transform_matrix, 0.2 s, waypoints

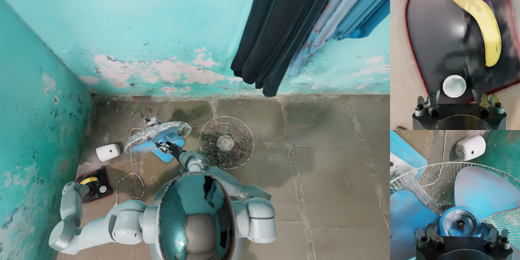R 395 207 333, 55 74 -39, -32 62 71, 77. L 144 658 34, 9 -9 -99, 100 5 8, 62. Camera 69 3 1450, 34 0 -94, -1 -100 0
right matrix: -0.767 -0.324 0.554 0.395 0.269 0.621 0.736 0.207 -0.582 0.714 -0.389 0.333; gripper: 0.077
left matrix: -0.041 0.995 0.088 0.144 0.995 0.049 -0.092 0.658 -0.095 0.083 -0.992 0.034; gripper: 0.062

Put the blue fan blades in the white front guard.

right matrix: -0.767 -0.325 0.554 0.385 0.269 0.620 0.737 0.203 -0.583 0.714 -0.388 0.333; gripper: 0.037
left matrix: -0.039 0.995 0.087 0.144 0.995 0.047 -0.091 0.658 -0.095 0.083 -0.992 0.051; gripper: 0.063
